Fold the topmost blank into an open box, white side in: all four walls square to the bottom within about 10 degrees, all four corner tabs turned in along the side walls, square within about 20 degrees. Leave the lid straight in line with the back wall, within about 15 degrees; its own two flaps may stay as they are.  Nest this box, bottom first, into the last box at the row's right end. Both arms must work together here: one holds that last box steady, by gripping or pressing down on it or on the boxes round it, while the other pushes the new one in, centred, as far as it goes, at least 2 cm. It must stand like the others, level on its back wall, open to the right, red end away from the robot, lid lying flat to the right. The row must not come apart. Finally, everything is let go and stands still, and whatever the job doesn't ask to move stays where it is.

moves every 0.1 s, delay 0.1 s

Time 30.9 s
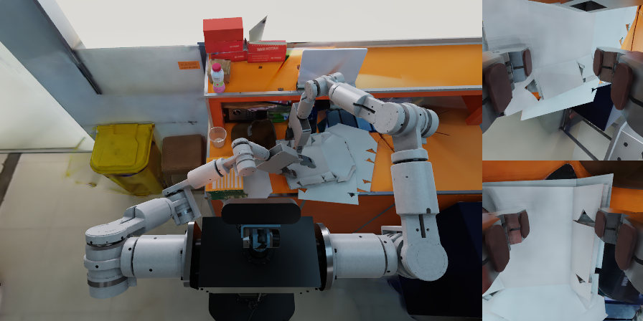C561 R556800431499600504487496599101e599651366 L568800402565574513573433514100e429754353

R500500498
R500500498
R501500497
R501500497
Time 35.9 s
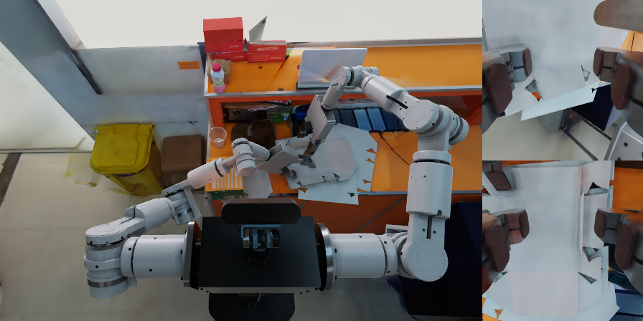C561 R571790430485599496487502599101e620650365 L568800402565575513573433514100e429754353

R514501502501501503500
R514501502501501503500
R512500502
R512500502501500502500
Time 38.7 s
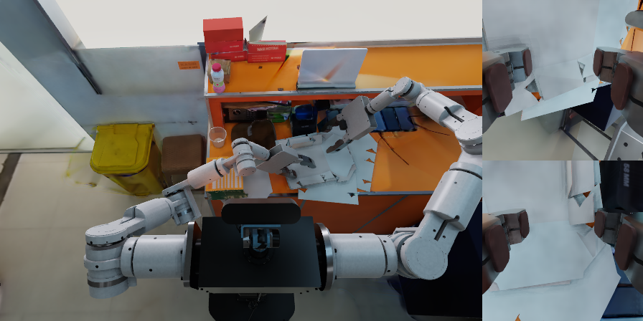C561 R601793438465593507491490599101e655657356 L568800402565575513573433514100e429754353

R503501502500500501500
R502501502
R502501502
R502501501500500501500
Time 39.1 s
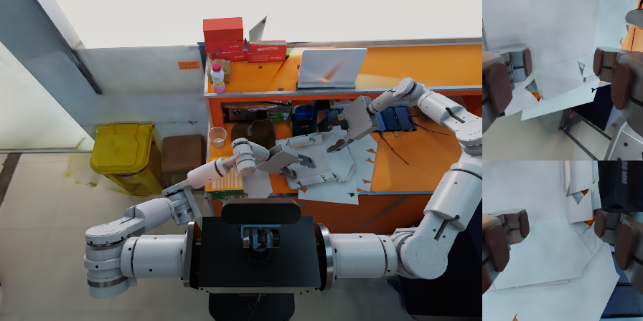C561 R601793439464593507491489599101e656658356 L568800402565575513573433514100e429754353

R502501501
R502501502
R502501502
R502501501501501501500
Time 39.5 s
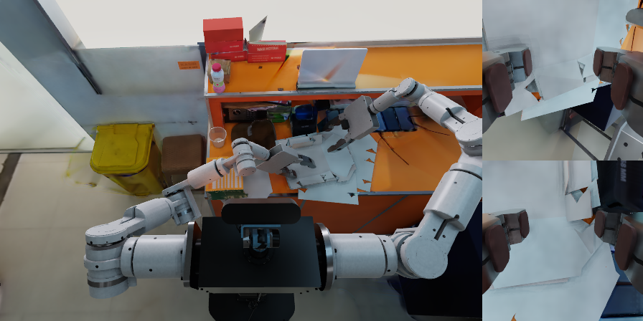C561 R602793440463593507491489599101e657659356 L568800402565575513573433514100e429754353

R502501501
R502500501
R502500501
R502501502
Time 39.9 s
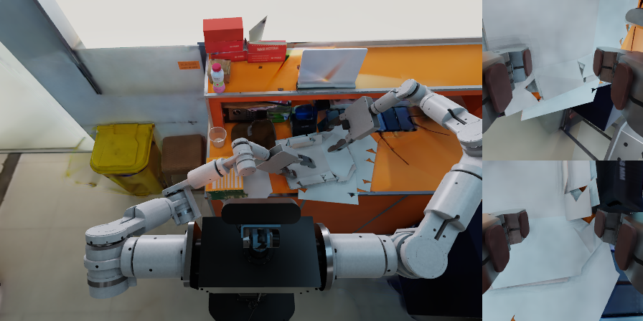C561 R603794440462592508492488599101e657659356 L568800402565575513573433514100e429754353

R502501502
hold
hold
hold
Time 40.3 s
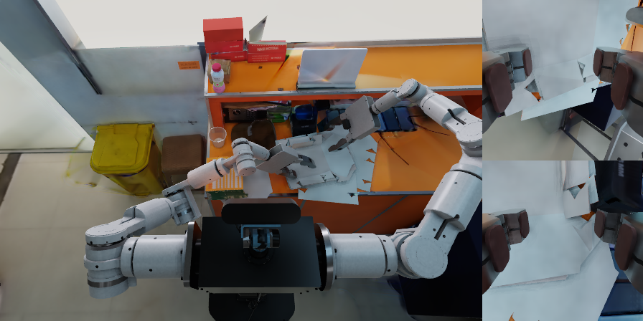C561 R604794441462592508492488599101e657660357 L568800402565575513573433514100e429754353

hold
R498505503
R496510505
R496512505
R496513505
R496511505
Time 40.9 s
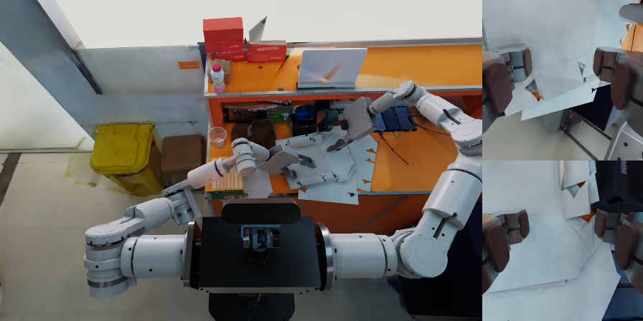C561 R602798442462592508492489599101e656663359 L568800402565575513573433514100e429754353

R495511501
R495511497
R497508495
R499504493
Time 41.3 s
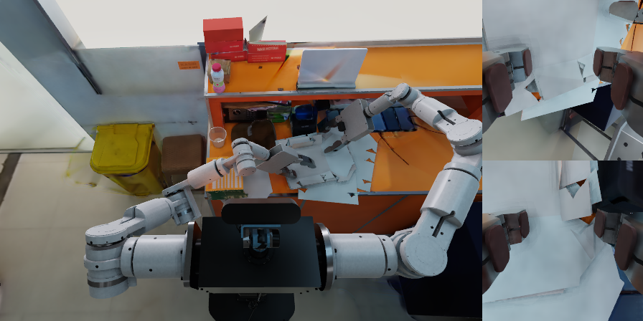C561 R600802442462592508492488599101e655664360 L568800402565575513573433514100e429754353

R500501492
R500499492
R499497492
R499497491
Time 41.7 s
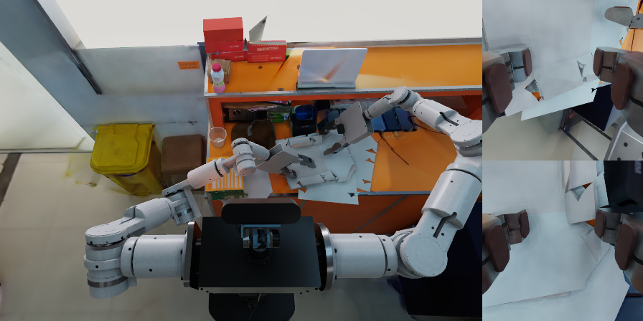C561 R600802440462592508493488599101e657663358 L568800402565574513573433514100e429754353

R499497489
R499497488
R500498488
R501500488
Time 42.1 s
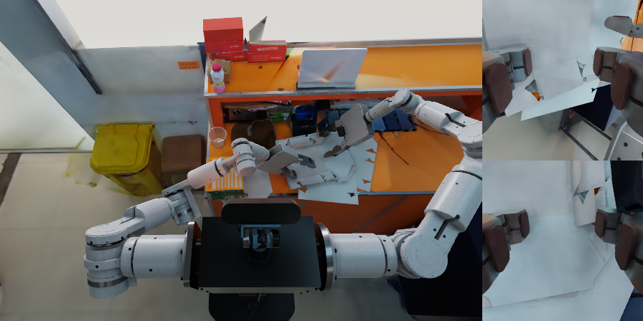C561 R599801435462592508492488599101e659660355 L568800402565574513573433514100e429754353

R501500490
R501500492
R501498496
R501496499
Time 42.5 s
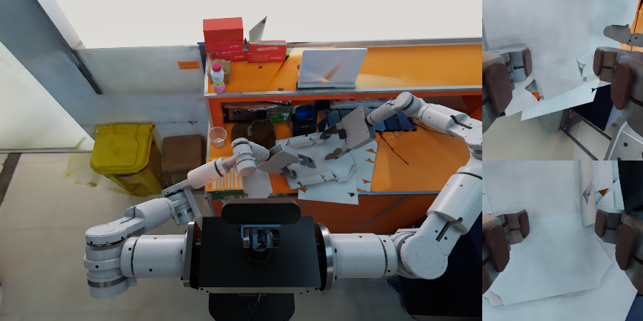C561 R600801432462592508492488599101e661658353 L568800402565574513573433514100e429754353

R502492502
R504488504
R505487505
R504487505
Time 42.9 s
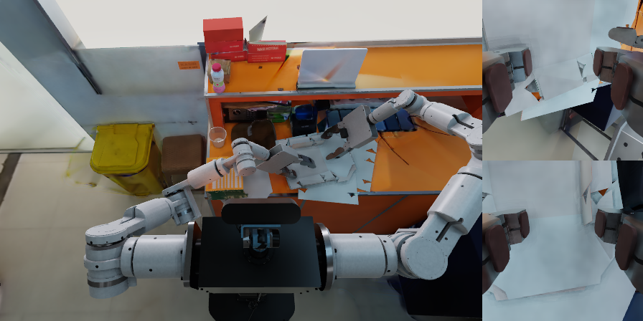C561 R601798432462592508492489599101e661658352 L568800402565574513573433514100e429754353

R504487505
R503491504
R502496502
hold
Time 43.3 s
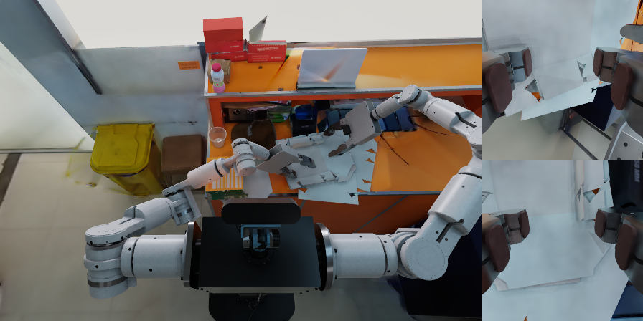C561 R603794433462592508492489599101e661656352 L568800402565574513573433514100e429754353

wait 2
L503496502
L506491503
R498500494501500499500 L505491503
R497501488501500497500 L503493502
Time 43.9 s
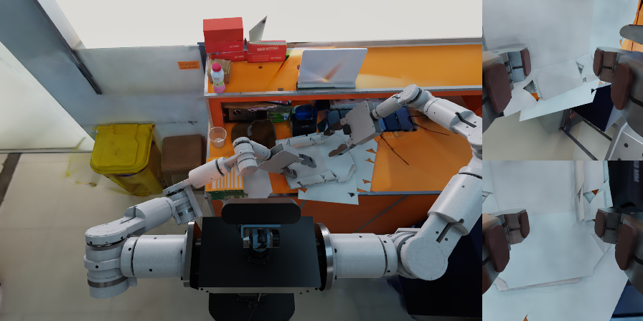C561 R602793433462592508492488599101e661655351 L568800403565575513574434514102e430753354

R496500487501500497500 L503494502
R496499487502499496500 L503494501
R496499486501500496500 L502494501
R496500487501500497500 L502494502
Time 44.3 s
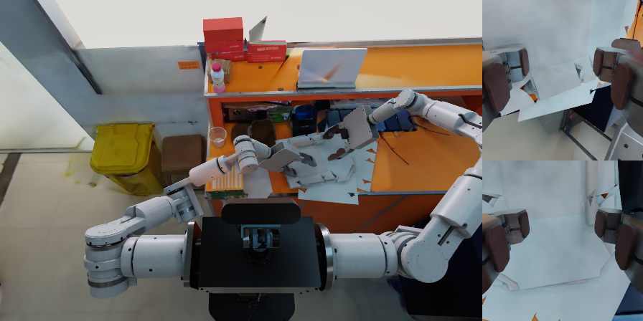C561 R601794427468594510491487599101e661650347 L569798404564575513574434514102e431751355

R497500491501500498500 L502496502
R497500490501500497500 L500497506
R497500487502500496500 L499497510e495491508
R496500486502499496500 L499496513e495490510
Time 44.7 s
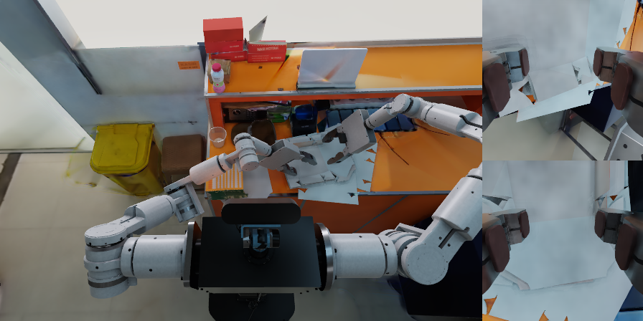C561 R599794422472595512491485598101e659645345 L569796406565575513574434515102e431749356

R496500487501499496500 L498496514
R496500487501500496500 L498496513
R496500486502500496500 L498496513
R497499490 L499497509
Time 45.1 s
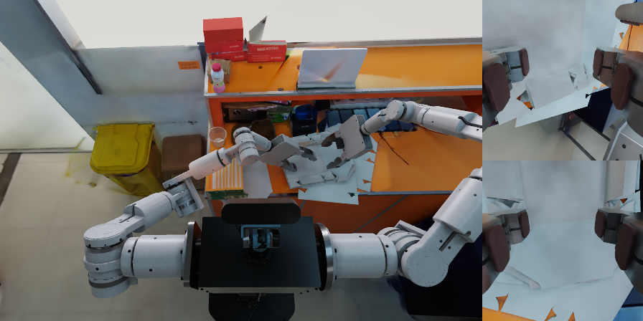C561 R598795416478597514490484598101e656640342 L568796411564576513574434514102e431745359

R498499490501500497500 L499498510
R497501488501500496500 L499500512e496490508
R496501487501500496500 L499499513e495489508
R496500487501500496500 L497500514
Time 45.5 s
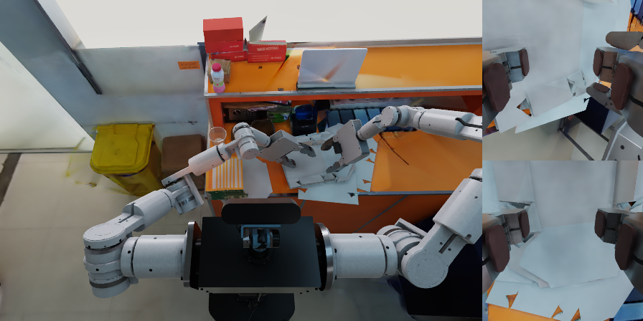C561 R597795412482597515489483598101e652635341 L568795415565575513574434515102e430742361

R497500487502499497500 L498500514
R497500488502499497500 L499499512
R497500488501500497500 L499499510
R499500494 L499499506
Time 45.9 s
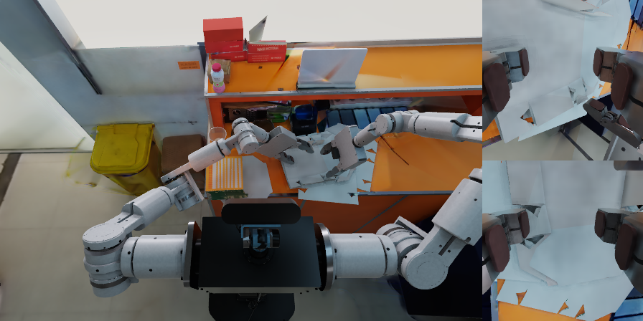C561 R595795406487598517488481597101e646630339 L566796421564576513574435515102e430739363

R499500495500500498500 L500499505e496493505
R498500493 L500499507e496491506
R498500492501500498500 L498500509
R498501493 L499500508
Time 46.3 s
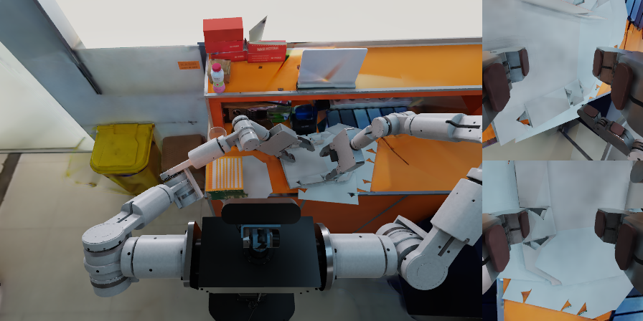C561 R595795403490598518488481597101e642627338 L567795423564575513574434514102e430736364

R499501494500500498500 L499499506
R499500495500500498500 L499499506
R499500495501499498500 L500499505
R499500495 L500500504
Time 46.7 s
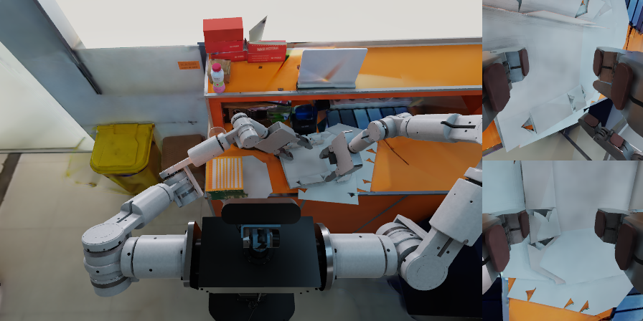C561 R594795401492598519487480597101e638625337 L565796427564576513574435515102e430735365

R499500496500500499500 L500500504
R499500497 L500499504e497494504
R499500497501500499500 L500499503e496494504
R499500497 L499500504
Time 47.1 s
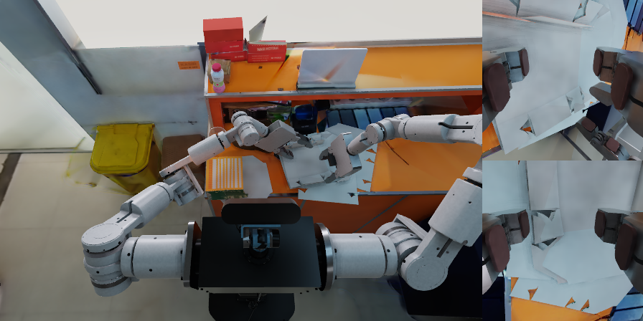C561 R594796399494598519486480597101e636624337 L567795427565575513574434514102e430733366

R499500497 L499500503
R500500497500500499500 L499499503
R500500497 L500499502
R499500498 L500499502
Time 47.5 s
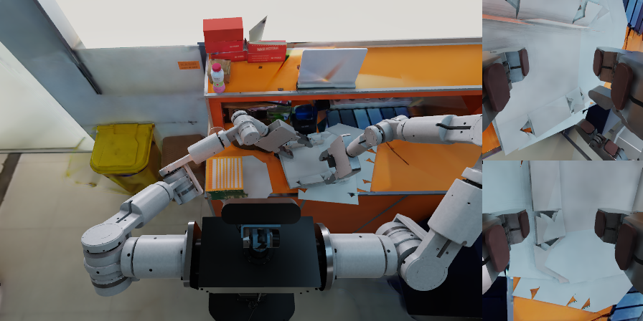C561 R594796398495598520486480597101e634623336 L566795428564575513574434514102e430732366

R499500498500500499500 L500500502
R500500498 L500500503
R500500498e501501501 L501499503
R499501498501500499500e502501501 L501499502
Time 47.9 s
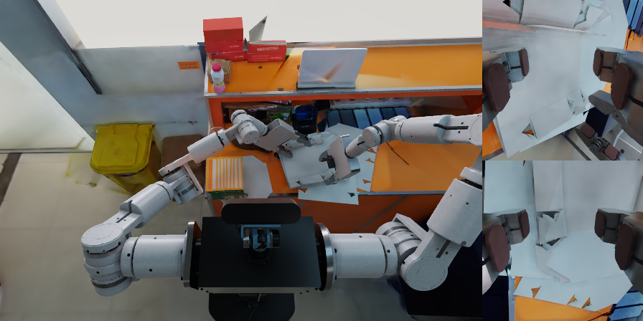C561 R594795397496598520486480597101e632622336 L565796430564576513574435515102e430731367

R498500498 L500499502
R498500497 L500499502
L500499502
hold
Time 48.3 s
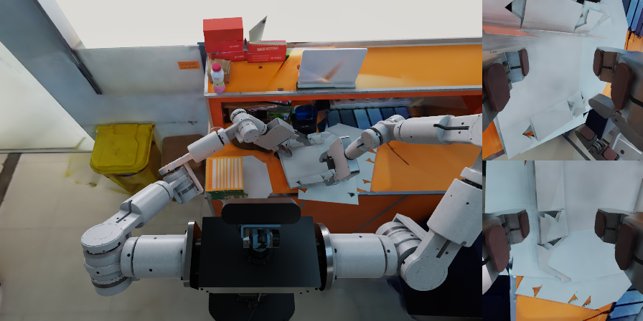C561 R593796396497598521486479597101e632622336 L565796431564576513574435515102e430731367

hold
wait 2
R500505501
R500510502
R500512501
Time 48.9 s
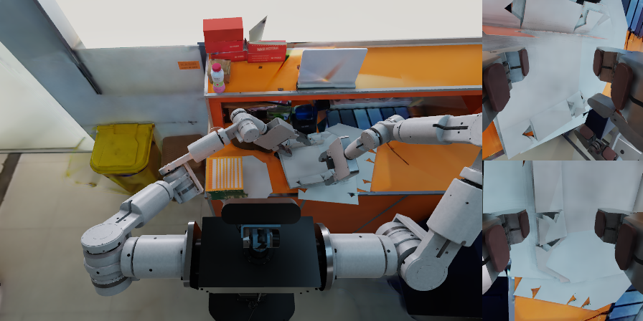C561 R593797397496598521486479597101e632623337 L565796431564576513574435515102e430731367

R500511501
R500509501
R501506500
R500506501
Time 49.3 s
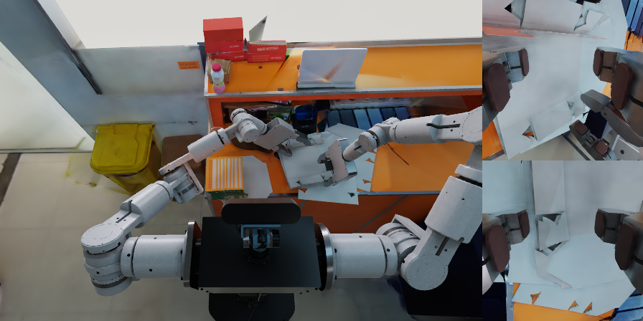C561 R593801397496598521486479597101e631625341 L565796431564576513574435515102e430731367

R500506503
R501506502
R501505502
R500504501
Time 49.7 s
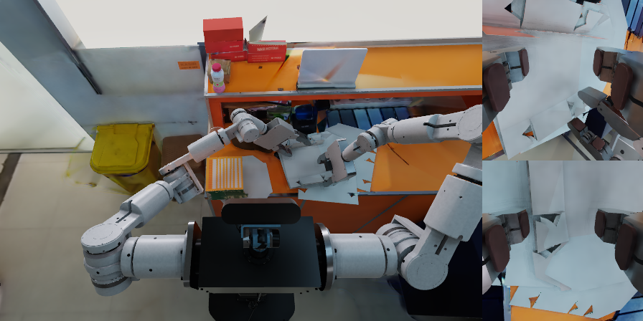C561 R593803398496598521486479597101e630626342 L565796431564576513574435515102e430731367

R499503503
R499501504
R499500504
R499500503
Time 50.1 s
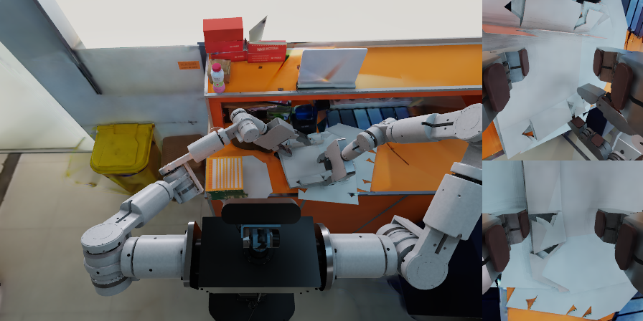C561 R593804400497598521486479597101e630627344 L565796431564576513574435515102e430731367

R499500502
R499500502
R499500502e505504503
R499500502e505504503
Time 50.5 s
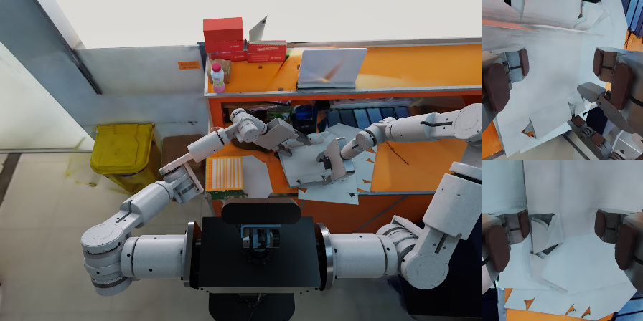C561 R593804401497598521486479597101e630628344 L565796431564576513574435515102e430731367

R498500502
R499500502
R499498499
R499495496
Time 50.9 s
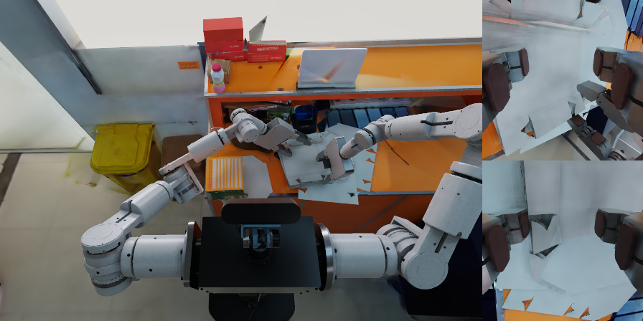C561 R592804402497598521486479597101e631628345 L565796431564576513574435515102e430731367

R500496497
R500499500
hold
hold
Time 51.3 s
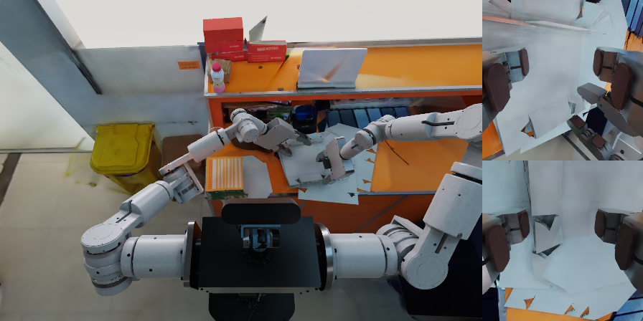C561 R592803401497598521485479597101e631628344 L565796431564576513574435515102e431730367

L500503503500502500500
L500505506500503500500
L500504506500502500500
L500503505500502500500
L500503505
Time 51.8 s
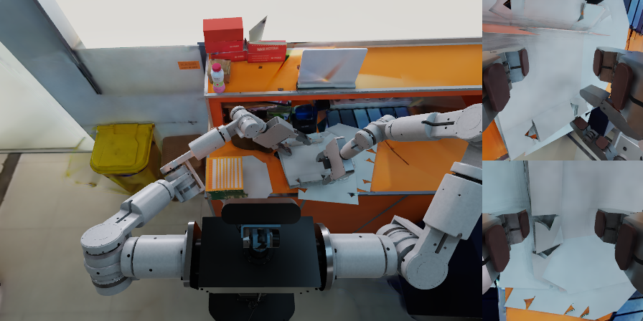C561 R592803401497598521485479597101e631628344 L565798433565576511575435511102e432727367

L500502505500502500500
L500503504e502488504
L500502504500501500500e501489504
L498503504
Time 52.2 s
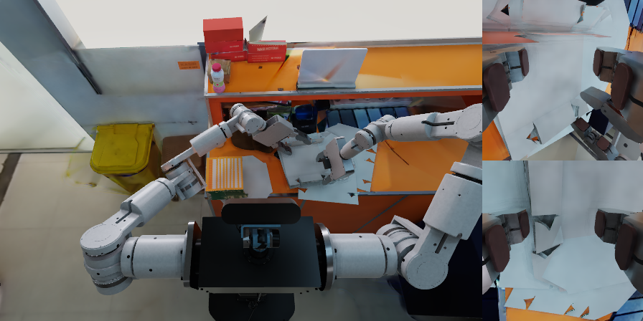C561 R592803401497598521485479597101e631628344 L566798434565575509575434509102e434724368

L500501502
L499502500
L499502500
L498503500
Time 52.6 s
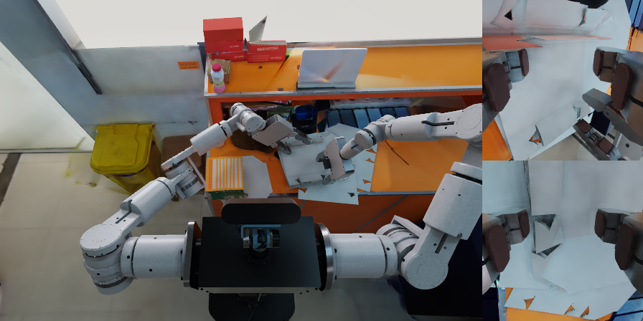C561 R592803401497598521485479597101e631628344 L565799435565575509575434509102e434723368

L499502500
L499503500
L499503500
L499502500
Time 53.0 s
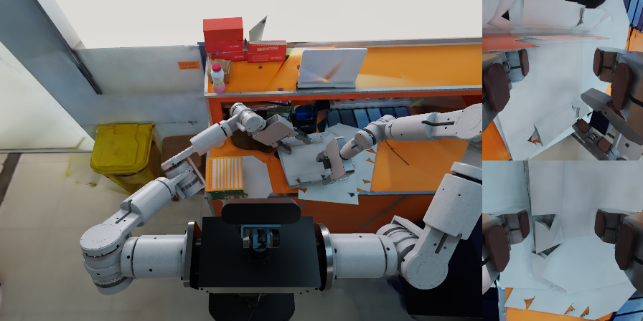C561 R592803401497598521485479597101e631628344 L565799435565575509575434509102e434723368

L499501499
L499502499
L499503500
L498503500
L498502499
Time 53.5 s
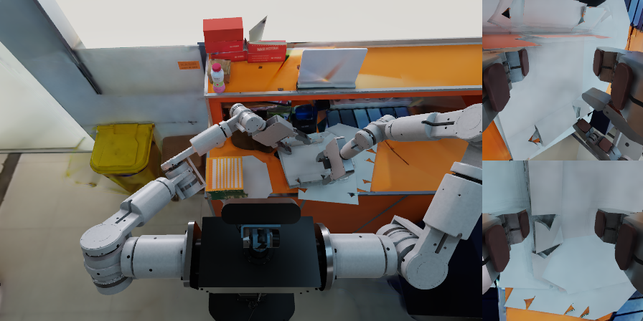C561 R592803401497598521485479597101e631628344 L565799435566575509574434509102e434724368

L498502500
L499503500e498497502
hold
L498501500
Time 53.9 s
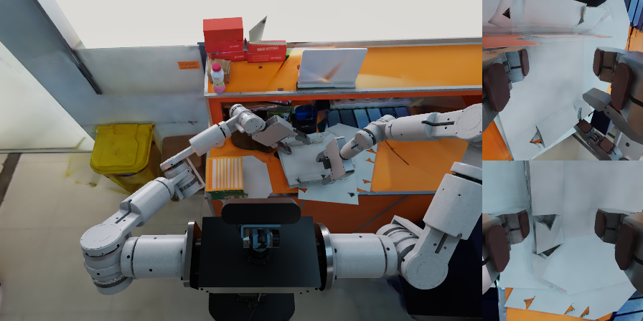C561 R592803401497598521485479597101e631628344 L565799435566575509574434508102e433724369

hold
hold
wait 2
R499497501500503499500 L499502500
R498493502500506499500 L498504500
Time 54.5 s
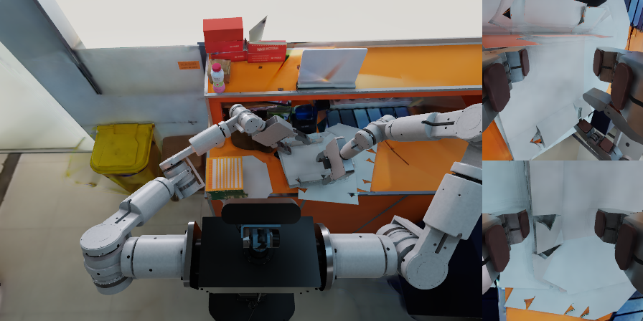C561 R592803400497598520488479597101e630627344 L565800435566575509574434508102e432724369

R498496504500503500500 L498503500
R499500506
R499500504
R499498503
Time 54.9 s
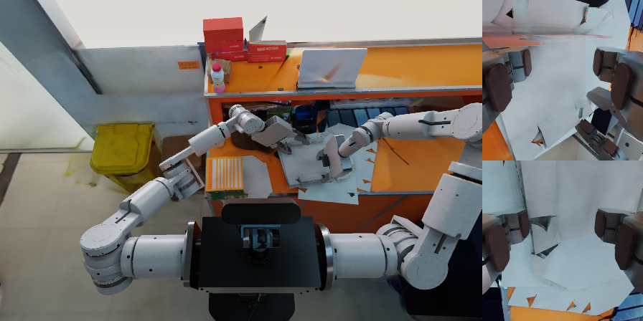C561 R591801402498598521490479597101e628627344 L565800435566575509574433508101e432724369

R499496504
R500495504
R500495505
R499495506
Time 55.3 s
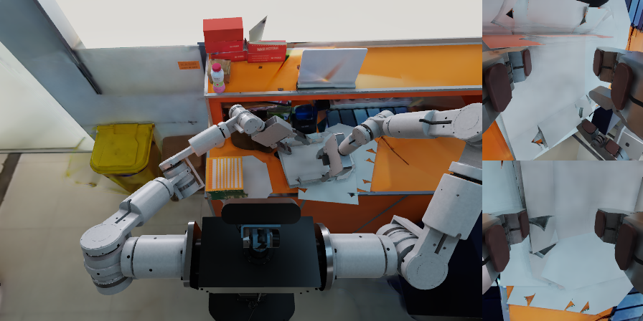C561 R591800404498598520490479597101e629627343 L565800435566575509574433508101e432724369

R499497504
R499498504
R500498505
R500498505
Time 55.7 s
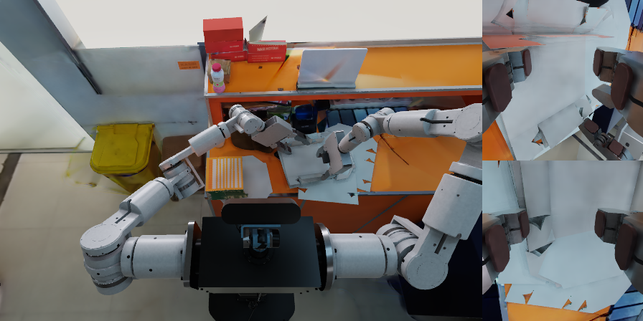C561 R591798406498598521490479597101e629627343 L565800435566575509574433508101e432724369

R499498505
R499499505
R500499504
R500499503
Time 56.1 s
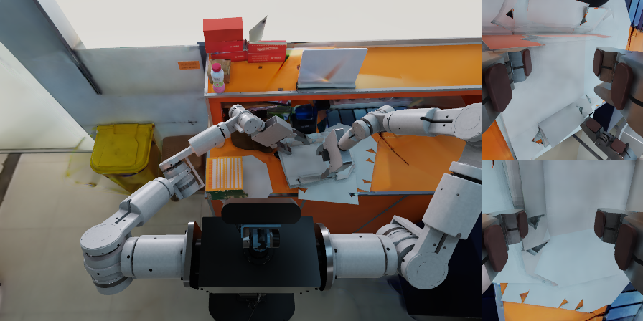C561 R591798407498598520490480597101e629627344 L565800435566575509574433508101e432724369

R499499503
R499500502
R500500502
R500500502
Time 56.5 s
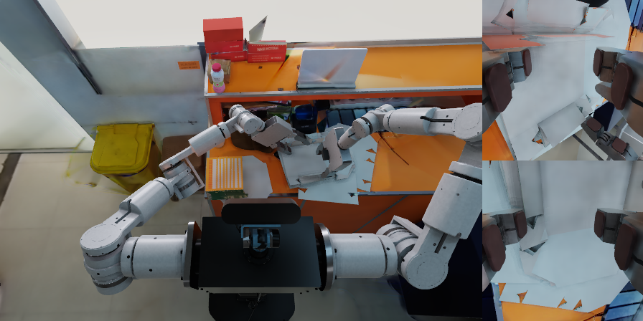C561 R591797408498598520490479597101e629627344 L565800435566575509574433508101e432724369

R500500503
R499500503
R499499502
R500500502e505503502
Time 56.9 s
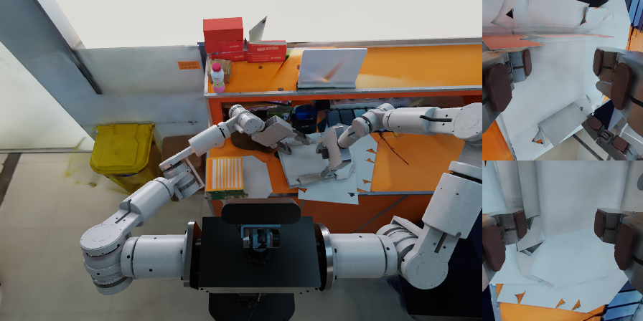C561 R590797410498598521490479597101e630628345 L565800435566575509574433508101e432724369

R500500502e505503502
R499500503
R499500503
R500500502
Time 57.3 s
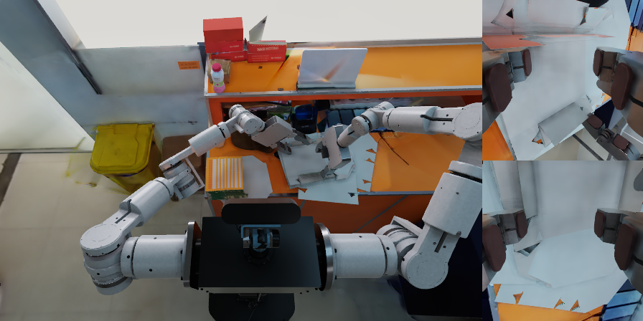C561 R590797411498598521490479597101e631629345 L565800435566575509574433508101e432724369

R500500502
hold
hold
hold
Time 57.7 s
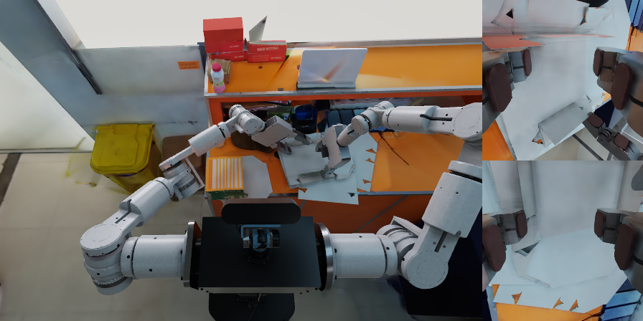C561 R590797412498598521490479597101e630629346 L565800435566575509574433508101e432724369

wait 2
R497500505
R494499509
R495499508
R496499506
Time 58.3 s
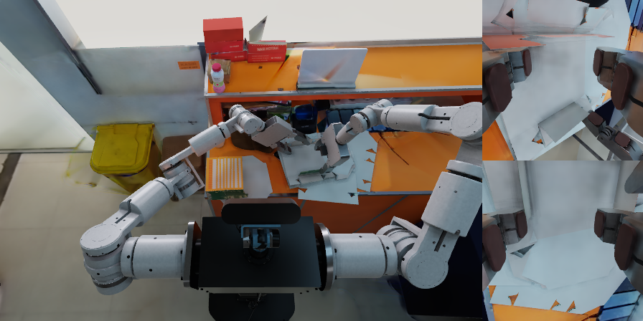C561 R589797414498598521490479597101e630630347 L565800435566575509574433508101e432724369

R498499503
R499499500
R503499494
R506498490
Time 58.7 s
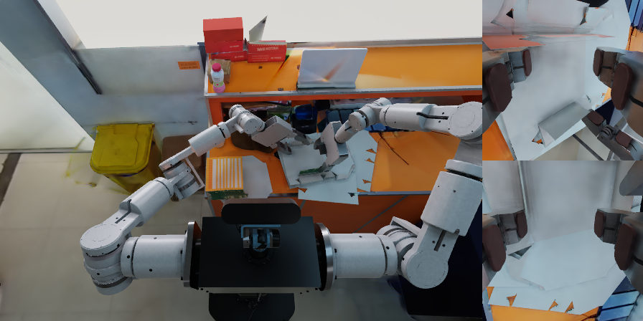C561 R588797414498598521490479597101e630629346 L565800435566575509574433508101e432724369

R507498488
R507498489
R507500490
R507501492
